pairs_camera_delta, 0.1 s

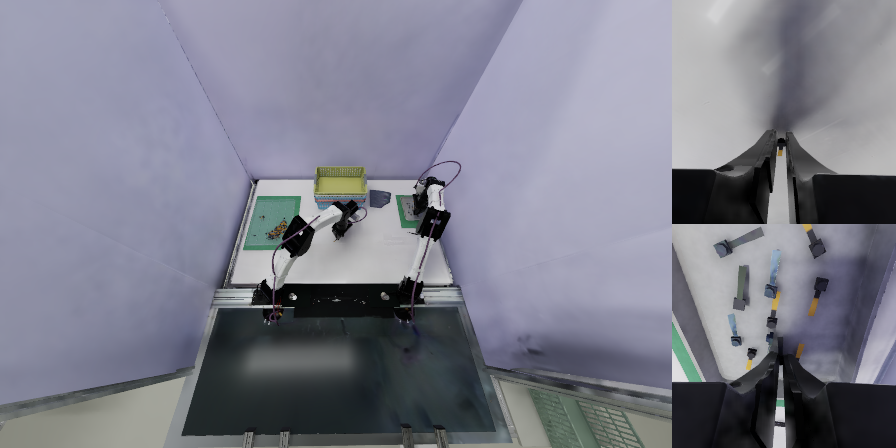R 484 -69 1134, -2 35 94, 100 1 2, 6. L 15 71 1049, 6 44 90, 75 57 -33, 6. Camera 954, 1 -52 -85

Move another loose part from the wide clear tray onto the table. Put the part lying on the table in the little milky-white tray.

R: position x=+2 y=-4 z=-2 rotation rx=+1.4 ry=+0.4 rz=-0.2 grip=-3 | L: position x=+3 y=+1 z=+7 rotation rx=+0.5 ry=+0.5 rz=-0.3 grip=-3
